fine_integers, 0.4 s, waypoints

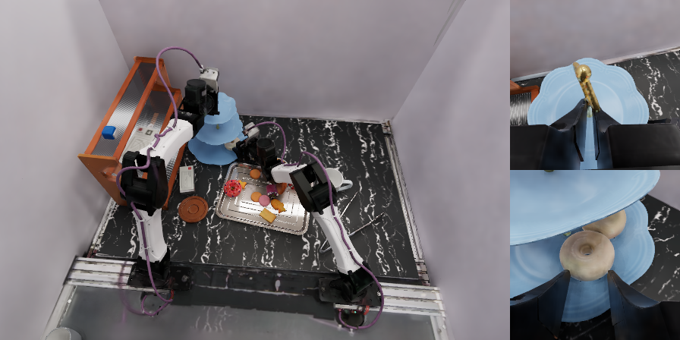R 547 110 37, 68 71 -16, 72 -70 -2, 42. L 581 195 247, 93 -17 -33, -18 -98 0, 7. Camera -198 8 973, 56 2 -83, 7 -100 2
54735,11017,3661,-19097,-7900,-16077,4225,58058,19473,24689,24679,-2223,17610,692

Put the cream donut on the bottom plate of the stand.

57187,10593,4494,-17454,-9339,-15290,4182,58060,19487,24694,24683,-2204,17641,138
